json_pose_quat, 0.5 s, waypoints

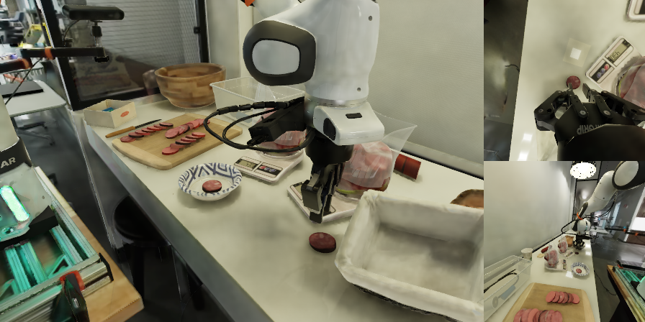R 402 -425 73, 0 3 -100, 98 21 1, 33. Camera 1 -667 416, 59 66 -47, 73 -68 -3
{"arm": {"position": [0.402, -0.425, 0.073], "rotation": [0.007, -0.629, -0.777, -0.013], "gripper": 0.033}}

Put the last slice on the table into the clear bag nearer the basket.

{"arm": {"position": [0.405, -0.435, 0.055], "rotation": [0.002, -0.664, -0.748, 0.002], "gripper": 0.064}}
